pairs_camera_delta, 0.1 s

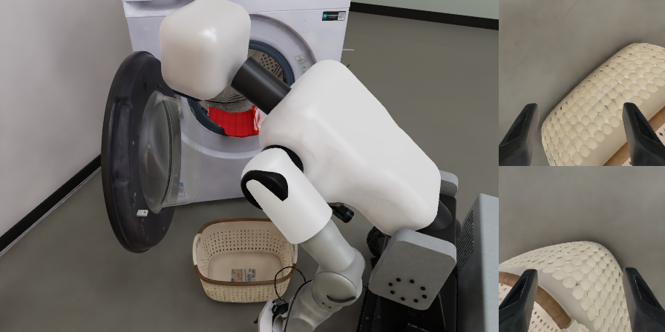R 202 139 1142, -41 45 79, 76 65 3, 41. L 33 383 858, -45 48 75, -76 -65 -4, 41. Camera 1028, 0 -76 -65

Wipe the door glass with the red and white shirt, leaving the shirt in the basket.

R: position x=-2 y=-5 z=+2 rotation rx=+0.4 ry=+0.2 rz=+1.3 | L: position x=-5 y=-3 z=-3 rotation rx=+0.1 ry=-0.1 rz=+1.4
